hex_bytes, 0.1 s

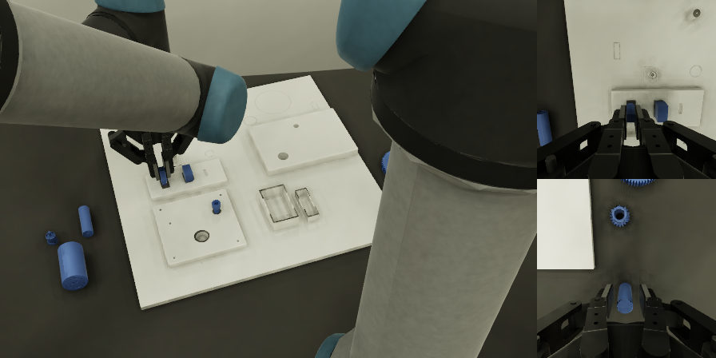R 242 680 547, 0 100 1, 95 0 32, 31. L -161 666 650, 0 100 0, 95 0 32, 9. Camera 716, 0 73 68, 100 0 0

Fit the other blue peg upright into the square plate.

800800800800800800ABB800800800800800800FF5
